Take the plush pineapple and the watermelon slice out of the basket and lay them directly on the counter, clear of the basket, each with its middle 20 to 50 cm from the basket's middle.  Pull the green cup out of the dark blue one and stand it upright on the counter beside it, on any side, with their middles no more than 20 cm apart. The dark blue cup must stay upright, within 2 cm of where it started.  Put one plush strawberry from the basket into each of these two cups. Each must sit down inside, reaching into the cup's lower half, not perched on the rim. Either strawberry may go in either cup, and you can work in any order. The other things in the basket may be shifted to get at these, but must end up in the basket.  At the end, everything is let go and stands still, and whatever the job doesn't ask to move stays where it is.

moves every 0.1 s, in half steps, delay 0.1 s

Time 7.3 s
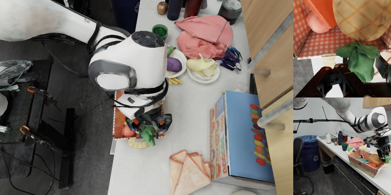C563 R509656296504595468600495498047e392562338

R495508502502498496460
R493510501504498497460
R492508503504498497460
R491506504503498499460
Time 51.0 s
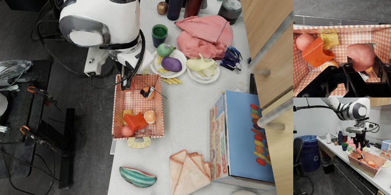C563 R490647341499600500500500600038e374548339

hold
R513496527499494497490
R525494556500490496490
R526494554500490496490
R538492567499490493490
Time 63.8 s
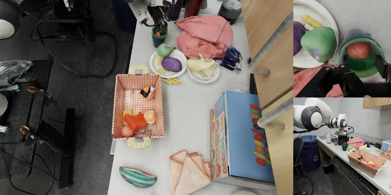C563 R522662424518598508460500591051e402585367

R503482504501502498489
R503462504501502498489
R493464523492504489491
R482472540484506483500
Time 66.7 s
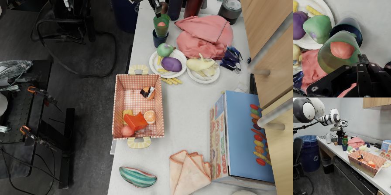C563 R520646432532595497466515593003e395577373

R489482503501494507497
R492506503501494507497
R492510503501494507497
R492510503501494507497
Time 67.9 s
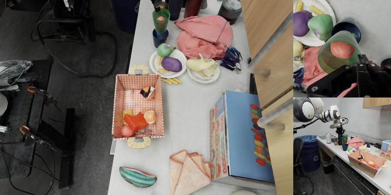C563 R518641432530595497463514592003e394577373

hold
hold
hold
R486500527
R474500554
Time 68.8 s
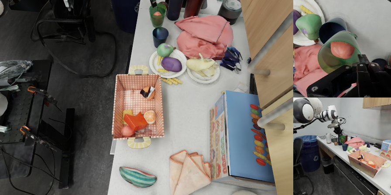C563 R514641440529596499461513591003e394578376

R476500564499506497497
R481522558500506496497
R487542552498508495497
R490548542498508495497
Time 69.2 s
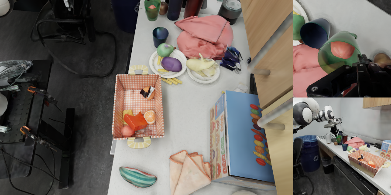C563 R508642452528596500460512591003e393581381

R499564529498506495497
R508570515497506492497
R515568506498506490497
R516548499498506490497
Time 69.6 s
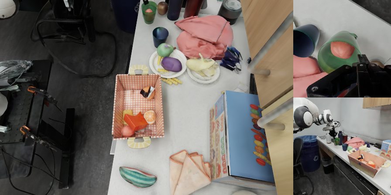C563 R506652456526597499461511591003e393585383

R513542496498506490497
R512534495498506490497
R511532492497506489497
R511530492497504489497
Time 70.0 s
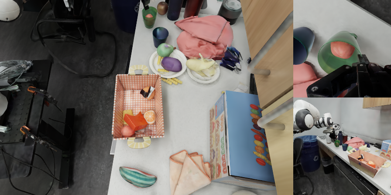C563 R506658457526597500461511591003e394588384

R511526492497504489497
R509524491497504489497
R509520491496506491497
R509520491496506491497
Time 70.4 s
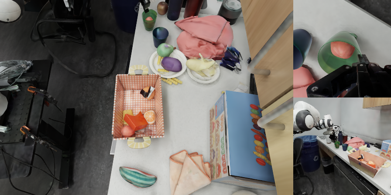C563 R506663457526597500461511591003e394589384

R511520492497504489497
R511516492497504489497
R511510492497504489520
R509504491497504489520
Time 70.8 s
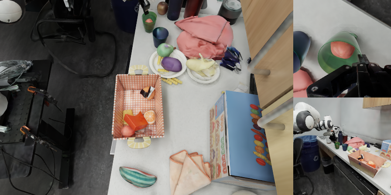C563 R506666457525597500461511591003e394589384

R511500492497504489519
R509500491497506489510
R509500491496506491500
R505502491496504494500
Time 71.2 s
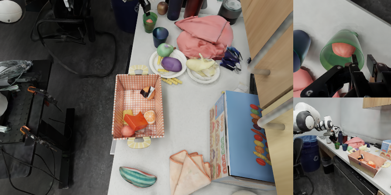C563 R507666457527596499462511592023e395590384

R498502495
R496500495
R494498495
R494494495
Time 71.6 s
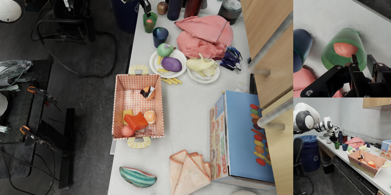C563 R508667457530595498463513592023e394589385

R496494495
R498496499
hold
hold
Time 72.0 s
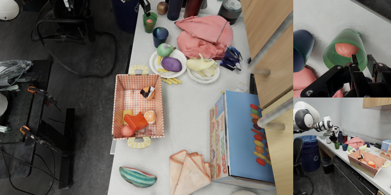C563 R508666456530595498463514592023e394588384

R500504500
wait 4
R498470499
R496438494
R491410464501496503531
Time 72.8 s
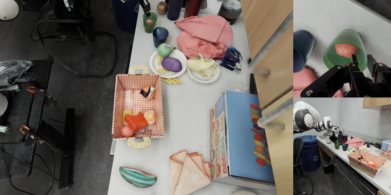C563 R508665456530595498464514592023e393587384

R485392434499492506531
R479418406498486513528
R473450391498482517520
R465482392498480521511
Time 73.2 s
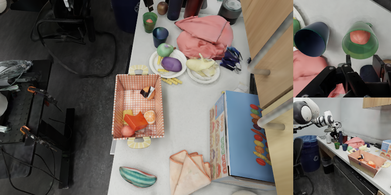C563 R510651448531595498462515591046e392579380

R464500425500482518500
R462504433501482516500
R463504436503480517500
R466500426505480516500
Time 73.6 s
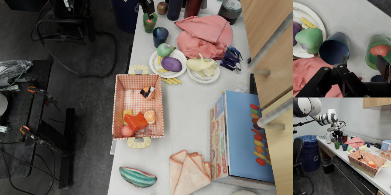C563 R508650433525597497455515588054e390570372

R474496442504482513500
R478494437505482512500
R477494436505482512500
R477496427506480514500
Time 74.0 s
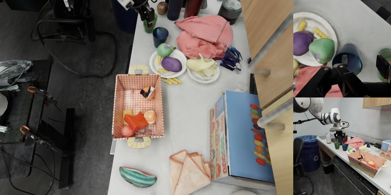C563 R506651421520598497449513585054e389566366

R478496446508484511500
R479494440507482513500
R478494437507480513500
R478494428506480514500
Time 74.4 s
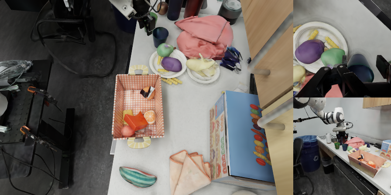C563 R505651410515599498443510581054e388562361

R478494446505484512500
R478492442505484512500
R475492440504482513500
R474492428505480516500
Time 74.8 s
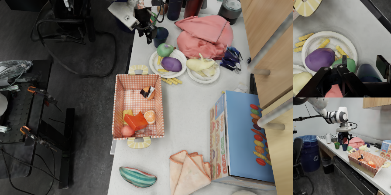C563 R505651398511599498438508578054e388560356

R476490445506482514500
R478490442507482513500
R479492440507482513500
R477492430506480514500
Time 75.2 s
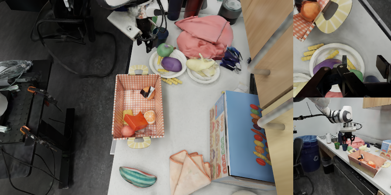C563 R504651386506600498432506573054e387559352

R481492450505484512500
R481490445507484513500
R481490441507482513500
R482490430506480514500
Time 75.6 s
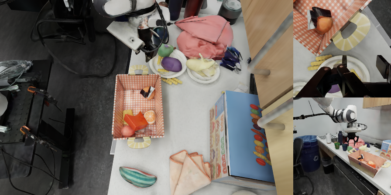C563 R503651376502600498428503569054e387558349

R484490447507484513500
R486490444507484513500
R487490442507482513500
R490490432507480513500
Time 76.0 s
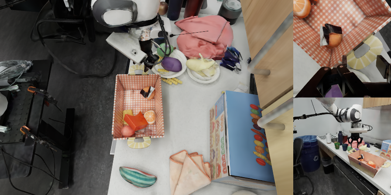C563 R500652363496600497423499564054e387558345

R495488448506484510500
R498488443506484510500
R498490438506482510500
R499492428507480513500
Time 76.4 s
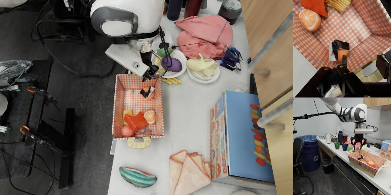C563 R499652353492600497420496559054e387558342

R504494444506484510500
R508496441505482512500
R510502437504480513500
R512506425505476516500
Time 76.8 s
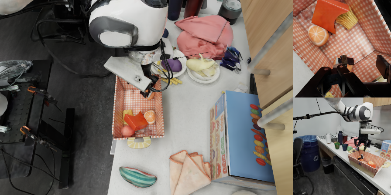C563 R497651342488599496416492554054e388558339

R515506440505480512500
R519510433503478513500
R517510428502476514500
R515510422502474514500
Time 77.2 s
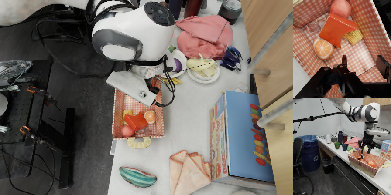C563 R495652330481598496412485546054e390561335

R518508435501478512500
R519508440502480510500
R518506448502482510500
R518506455502484510500
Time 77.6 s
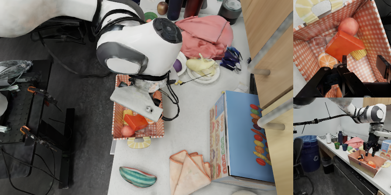C563 R495654319476597493410480538054e394564333

R518506460502484510500
R517506466501486507500
R517504471502488505500
R516502477502488505500
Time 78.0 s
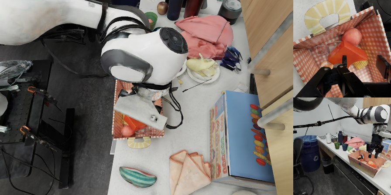C563 R495655314473596492409477534054e396568331

R515500479502490505500
R515502479502490505500
R516502477502490505500
R515502480503490504500
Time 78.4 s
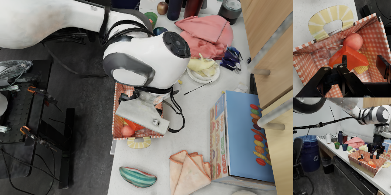C563 R495655311471595491408475532054e397569330

R515502488504492502500
R514500494504494502500
R513500496502494501500
R514500498502494501500
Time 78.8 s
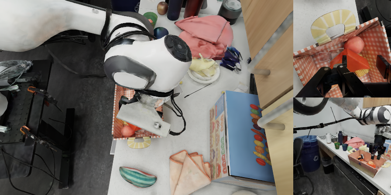C563 R495655309471595491408475530054e398570330

R513500497502494501500
R513500497
R513498497
R510496498
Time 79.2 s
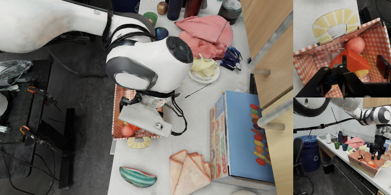C563 R496656309470595491408474528054e399571330

R507494499
R504496502
hold
hold
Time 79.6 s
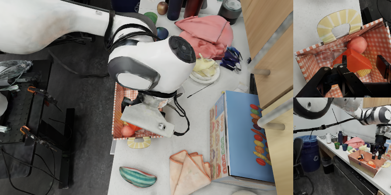C563 R497655308471595490407474528054e400573330

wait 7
R484524492
R472548485
R464572484
R462584483
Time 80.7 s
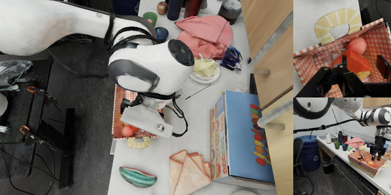C563 R496658308469595490408473528054e400573330

R465578489
R470568493
R476552499
R482542500
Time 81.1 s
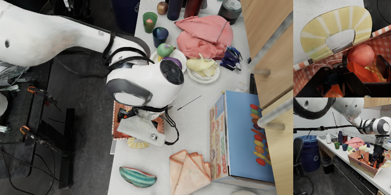C563 R492671307468594491408472527054e399573328

R487524500
R490512497498504495500
R493504496498504495500
R496502495498504495500
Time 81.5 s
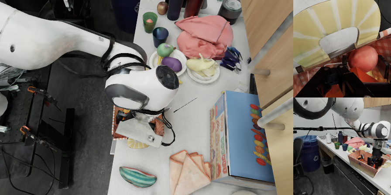C563 R490678307468594491408471526054e399573328

R496500495498504495460
R496500495498504495460
R496500495498504495460
R497500496498504495460
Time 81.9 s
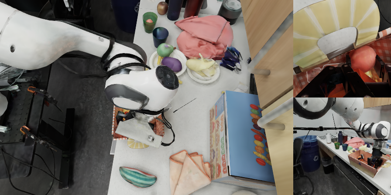C563 R490678307468594491408471526042e399573328

R497502496498504495460
R497500496498504495460
R497500496498504495460
R497500496
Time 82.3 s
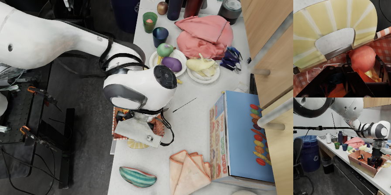C563 R490678307469595491408473527041e399572328

R497500496
R497500496
hold
R499486497
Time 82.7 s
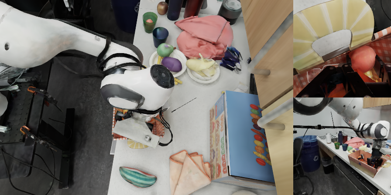C563 R489678307471595491407475528041e398570328

R501470498
R502446501
R502424505
R502394514
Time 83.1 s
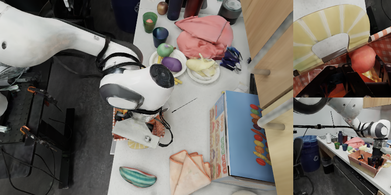C563 R490675306472595490407476529041e397569328

R503372524
R509354536502498505490
R511346548504498506490
R509386543504498505490
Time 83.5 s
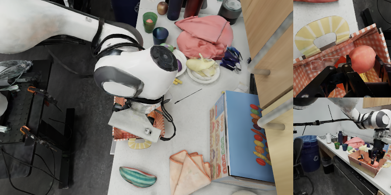C563 R490659307472595489408476529041e394565330

R509432534504498505490
R506472523506498505490
R504494518506500505490
R504498518506500505490
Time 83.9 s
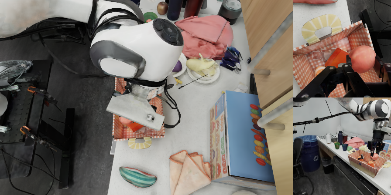C563 R490648310472595488407476529041e392563331

R504498518506500505490
R510496516505500503490
R513492514
R514490507
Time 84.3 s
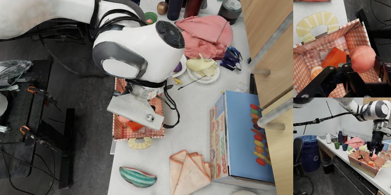C563 R489649311469595490408473529041e393564331

R510490503
R506492501
R503496499
hold
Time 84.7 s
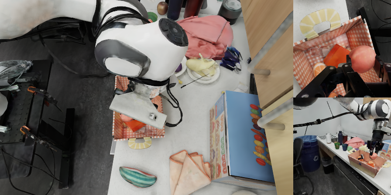C563 R491647312470595491408474529041e394565331

hold
hold
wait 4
R506498528502506496490
R514498556501512494490
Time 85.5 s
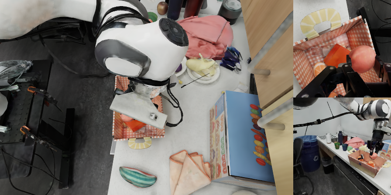C563 R491647312470595491408474528041e394565331

R515498559501514494490
R521496574500518491490
R526494581499522488490
R530492590499526484490
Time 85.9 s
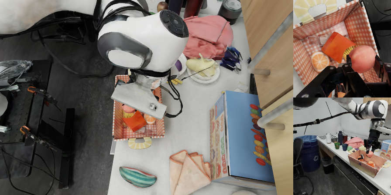C563 R493647321471596494409474532041e394565333

R526492567498522486490
R525492569500524487490
R523490573500526487490
R527490583501528485490
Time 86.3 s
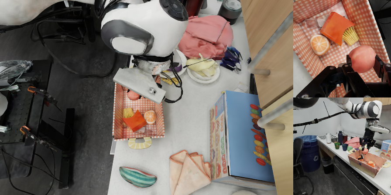C563 R496647333475597497411478540041e395565336

R522490567500522487490
R522490572500522487490
R524488575500524487490
R526488585499528484490
